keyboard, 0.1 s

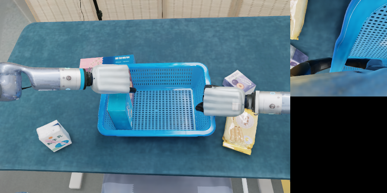R 152 618 366, -9 88 46, -99 -4 -13, 17, tips -4 100 108, -21 118 137, -24 80 87, -36 83 68, -53 81 63. L -126 586 402, -2 97 23, 100 2 0, 47, tips 3 90 122, 19 131 142, 23 75 89, 35 81 71, 51 82 61. Camera 712, -6 84 54, 100 7 0

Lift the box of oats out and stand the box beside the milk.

R> x16 L> d1 x47
